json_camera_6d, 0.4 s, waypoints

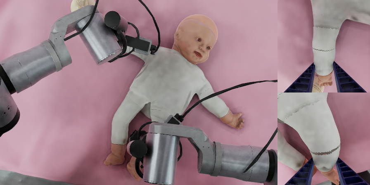R 21 166 981, -6 10 99, 75 66 -2, 49. L -59 -150 1033, 17 -6 98, -25 96 11, 41. Camera 1034, 0 -17 -99
{"right": {"position": [0.021, 0.166, 0.981], "rotation": [0.657, -0.745, 0.114, 0.751, 0.660, -0.021], "gripper": 0.049}, "left": {"position": [-0.059, -0.150, 1.033], "rotation": [0.952, 0.267, -0.151, -0.253, 0.962, 0.106], "gripper": 0.041}}

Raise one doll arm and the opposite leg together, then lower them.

{"right": {"position": [0.021, 0.171, 0.992], "rotation": [0.652, -0.748, 0.122, 0.756, 0.654, -0.026], "gripper": 0.076}, "left": {"position": [-0.059, -0.145, 1.044], "rotation": [0.943, 0.253, -0.216, -0.237, 0.967, 0.094], "gripper": 0.074}}
